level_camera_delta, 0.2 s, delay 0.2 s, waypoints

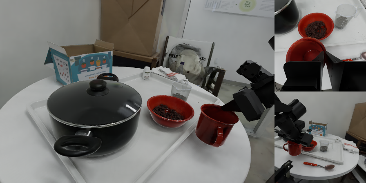R 268 194 343, -46 76 47, 75 4 66, 2. Camera 318, 5 45 89, 99 -11 0

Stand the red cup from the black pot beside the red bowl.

R504540493500501500498
